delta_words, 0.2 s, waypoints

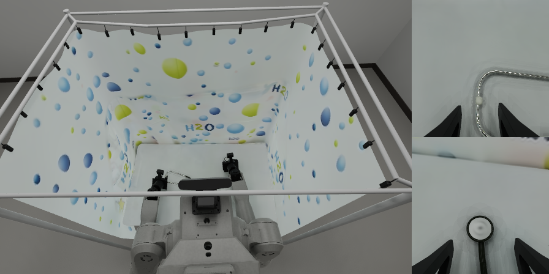R 147 1375 675, -12 60 79, 99 -1 16, 62. L -307 1377 555, 15 60 78, 98 1 -20, 37. Camera 1419, -1 84 54, 100 1 0

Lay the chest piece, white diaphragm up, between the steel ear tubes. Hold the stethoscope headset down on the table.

R left 5 down 2 away 7 tipaway 0 L left 1 down 3 away 4 tipnear 1 cw 1 open 1
